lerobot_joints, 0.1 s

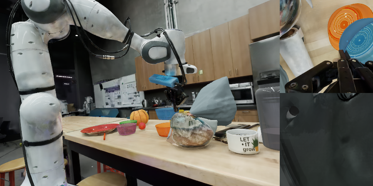R joints -29 -6 -21 -127 23 125 -33, 392 -361 125, 30 17 -94, 45 84 30, 2. Camera -301 -552 195, 88 47 3, 47 -87 -12
{"j1.pos": -28.7, "j2.pos": -5.8, "j3.pos": -21.0, "j4.pos": -127.2, "j5.pos": 23.3, "j6.pos": 124.6, "j7.pos": -32.9, "grip.pos": 3}

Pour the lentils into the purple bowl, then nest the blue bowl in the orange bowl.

{"j1.pos": -29.9, "j2.pos": -13.1, "j3.pos": -18.1, "j4.pos": -137.1, "j5.pos": 19.3, "j6.pos": 134.4, "j7.pos": -17.0, "grip.pos": 0}
